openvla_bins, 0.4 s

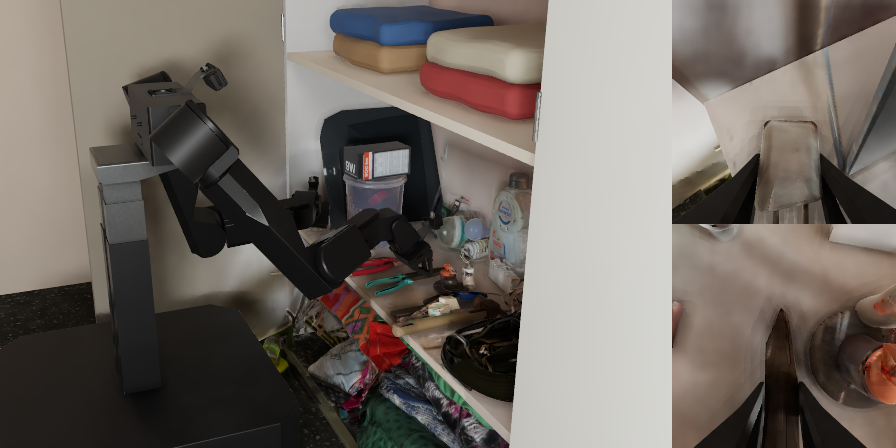R 219 113 1954, 52 68 51, 43 31 -85, 25. L -60 -1 2291, 11 35 93, 99 4 -13, 43. Camera 802, 0 -94 -34

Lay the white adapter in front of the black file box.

128 127 128 129 128 127 104 128 127 129 128 127 128 149
